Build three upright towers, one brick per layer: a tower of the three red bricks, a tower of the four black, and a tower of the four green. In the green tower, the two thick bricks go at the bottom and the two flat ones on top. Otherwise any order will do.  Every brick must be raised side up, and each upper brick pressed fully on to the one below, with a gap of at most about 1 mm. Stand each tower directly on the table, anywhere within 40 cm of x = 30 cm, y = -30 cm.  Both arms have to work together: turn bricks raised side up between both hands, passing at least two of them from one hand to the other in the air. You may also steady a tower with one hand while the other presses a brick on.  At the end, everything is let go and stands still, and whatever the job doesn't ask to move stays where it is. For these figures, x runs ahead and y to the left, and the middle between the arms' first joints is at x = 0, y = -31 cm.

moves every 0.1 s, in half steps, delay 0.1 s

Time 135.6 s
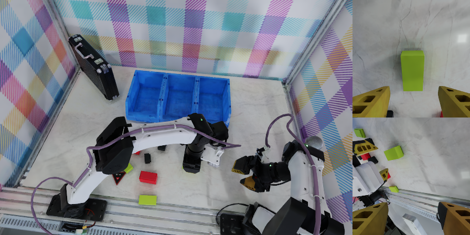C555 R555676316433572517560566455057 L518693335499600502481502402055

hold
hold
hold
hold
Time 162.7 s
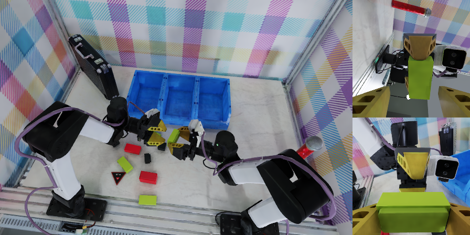C555 R499665344407508535536522591063 L493666349594505467513403520056

R509556480490484453500 L445522470526518529500
R509550480492482447500 L428522462534518538500
R507548477492480445500 L415518452544520546531
R511558472489482442500 L405518442551522552531
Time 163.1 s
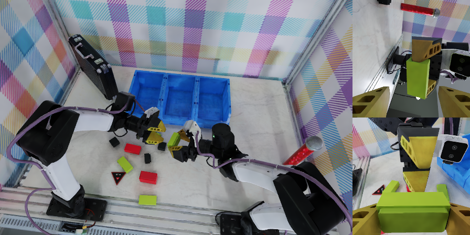C555 R500670343409528530535517592063 L492670351593515466520403512063

R512566468488482439500 L397516434555526557516
R513564466490482438500 L395512429557530558500
R512560468492482439500 L398510432553530557500
R513562473490484438500 L411516442545528550500
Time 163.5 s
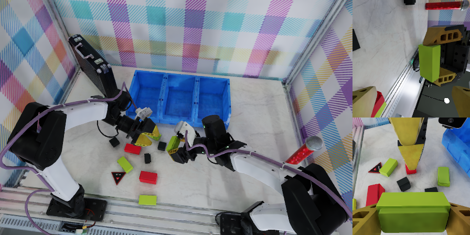C555 R499675342418553522532511594063 L482673346584544468542410485086

R517568474488484438500 L427522458538522546500
R519566474487484437500 L434526469535516543500
R521562475488486438500 L438528470533512540500
R521558475488486438500 L441528469533512540500
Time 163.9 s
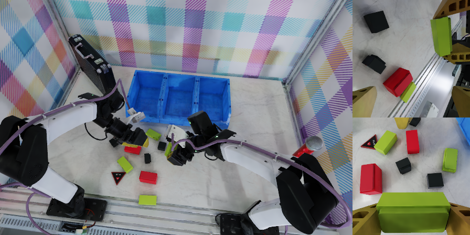C555 R499681340435574515527505596063 L471676341568569475557429460086

R523556474488486438500 L442528471533510540500
R524556476488486438500 L445528474533512540500
R526554477488486438500 L445528474533510540500
R529552476488486438500 L446528479535510541500
